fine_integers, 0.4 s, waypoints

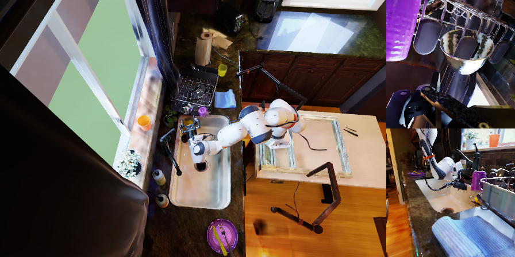R 641 -23 111, 33 -93 14, 89 26 -36, 88. Camera 518 752 1428, 5 -46 -89, -99 -11 0
64094,-2287,11070,6487,14269,-12978,8777

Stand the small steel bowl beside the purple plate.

66661,-10647,12036,6574,14283,-12887,8820
